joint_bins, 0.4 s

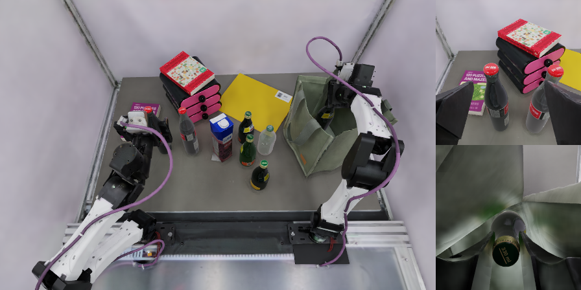R joints -15 103 88 -33 -11 -12, 465 -402 162, 69 3 -73, 2 -100 -1, 31. L joints -30 36 39 1 -30 3, 281 244 327, 100 0 6, 0 -100 0, 85. Camera -172 13 959, 49 3 -87, 0 -100 -4

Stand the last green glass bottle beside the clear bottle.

128 125 148 107 128 128 0 128 128 128 128 128 128 255
